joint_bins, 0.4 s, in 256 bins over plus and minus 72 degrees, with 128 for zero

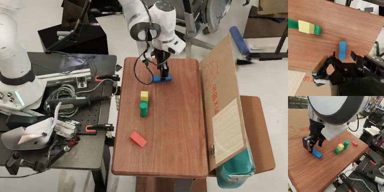R joints 18 31 -1 -123 0 154 3, 540 167 42, -1 0 -100, -25 97 0, 66. Camera 546 -842 1080, -5 64 -76, 100 8 0

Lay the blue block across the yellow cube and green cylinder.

128 133 128 129 128 132 128 192
